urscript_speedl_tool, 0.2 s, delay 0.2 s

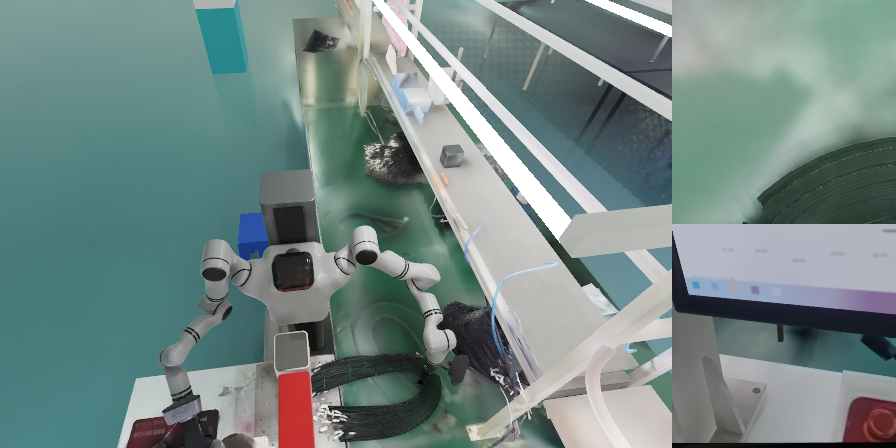R -398 1205 169, 32 60 -74, -92 1 -39, 66. L 321 1301 435, 0 100 -2, -60 -1 -80, 0. Camera 1341, 0 72 69, 100 0 0

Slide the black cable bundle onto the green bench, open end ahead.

speedl(in_tool([0.000, 0.000, 0.000, 0.00, 0.00, 0.00]), a=5) # right
rq_move(0) # right
speedl(in_tool([-0.030, -0.032, -0.008, -0.07, 0.01, -0.37]), a=5) # left
rq_move(255) # left
